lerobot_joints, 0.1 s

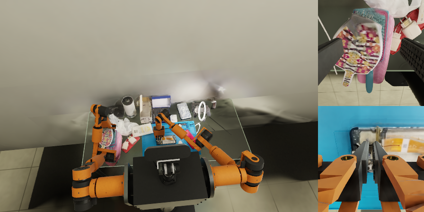R joints 148 -108 -133 -40 27 95 42, 434 14 28, -1 0 -100, -1 -100 0, 5. L joints -118 -89 105 -110 -14 137 -21, 452 385 206, -1 -2 -100, -2 -100 2, 73. Camera -150 30 1440, 54 -2 -84, -9 -100 -3
{"right_j1.pos": 148.1, "right_j2.pos": -108.3, "right_j3.pos": -132.6, "right_j4.pos": -39.9, "right_j5.pos": 27.3, "right_j6.pos": 95.4, "right_j7.pos": 42.1, "right_grip.pos": 7, "left_j1.pos": -118.5, "left_j2.pos": -88.6, "left_j3.pos": 104.5, "left_j4.pos": -110.1, "left_j5.pos": -13.5, "left_j6.pos": 137.0, "left_j7.pos": -21.2, "left_grip.pos": 100}

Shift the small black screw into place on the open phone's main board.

{"right_j1.pos": 148.0, "right_j2.pos": -108.2, "right_j3.pos": -132.5, "right_j4.pos": -40.6, "right_j5.pos": 27.4, "right_j6.pos": 95.8, "right_j7.pos": 42.2, "right_grip.pos": 10, "left_j1.pos": -118.5, "left_j2.pos": -88.6, "left_j3.pos": 104.5, "left_j4.pos": -110.1, "left_j5.pos": -13.5, "left_j6.pos": 137.0, "left_j7.pos": -21.2, "left_grip.pos": 100}
